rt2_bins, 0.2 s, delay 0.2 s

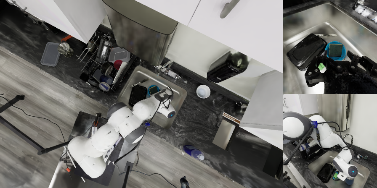R 557 -278 88, 50 44 -74, 67 -75 0, 85. Camera 304 -224 1346, 16 5 -99, 31 -95 0

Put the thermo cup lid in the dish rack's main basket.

0 118 118 155 110 141 146 10
